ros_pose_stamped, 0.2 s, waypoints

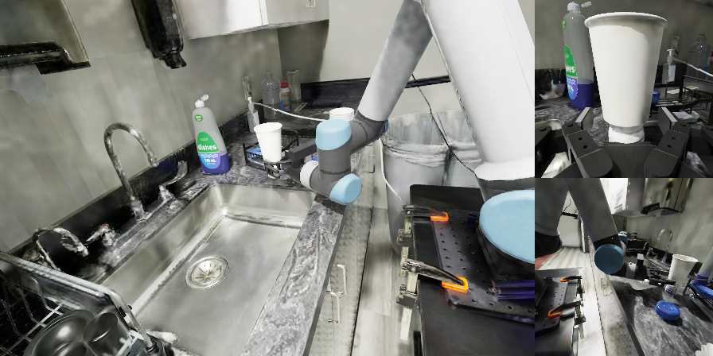R 581 -192 75, 82 -57 0, -57 -82 0, 73. Camera 275 530 421, 39 -80 -46, -92 -36 -15
pose: {position: {x: 0.5806, y: -0.1923, z: 0.0754}, orientation: {x: 0.676, y: -0.211, z: 0.674, w: 0.213}}
gripper: {position: 0.0730}

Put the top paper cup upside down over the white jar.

pose: {position: {x: 0.6150, y: -0.2161, z: 0.0774}, orientation: {x: 0.675, y: -0.211, z: 0.674, w: 0.213}}
gripper: {position: 0.0734}
